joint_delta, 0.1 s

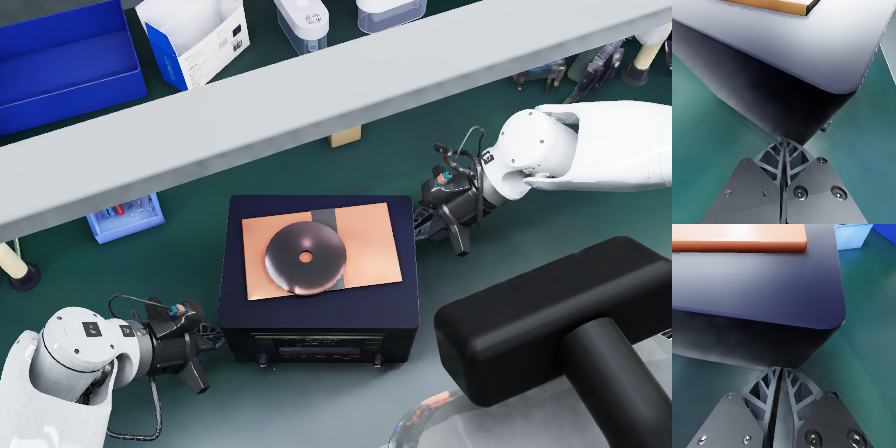R joints -21 -30 -17 -94 46 9 32, 389 -136 62, 13 62 -77, 98 -21 -1, 0. L joints 93 -36 -73 -101 -7 16 -60, 340 191 61, 15 -62 -77, -97 -23 -1, 0. Camera -8 152 951, 45 -18 -87, -37 -93 0

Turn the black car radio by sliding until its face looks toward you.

R507498505490505511500500 L505502495481495510500501
